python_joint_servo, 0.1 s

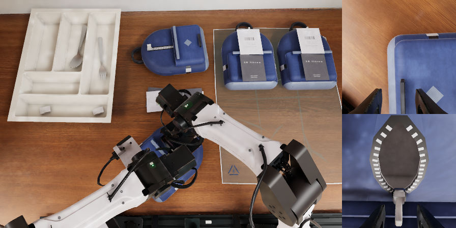R joints 46 116 87 -60 -21 90, 223 71 83, -25 26 -93, -70 -71 -1, 31. L joints -52 71 50 -73 -24 -95, 159 159 127, 25 31 -92, 68 -73 -6, 32. Camera 59 55 896, 32 3 -95, 5 -100 -2
right.servo_j([0.807, 2.019, 1.525, -1.056, -0.359, 1.579])
right.gripper.move(0.031)
left.servo_j([-0.909, 1.245, 0.870, -1.271, -0.412, -1.662])
left.gripper.move(0.032)

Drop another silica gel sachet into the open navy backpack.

right.servo_j([0.830, 1.995, 1.605, -1.156, -0.258, 1.602])
right.gripper.move(0.032)
left.servo_j([-0.694, 1.153, 0.870, -1.232, -0.412, -1.199])
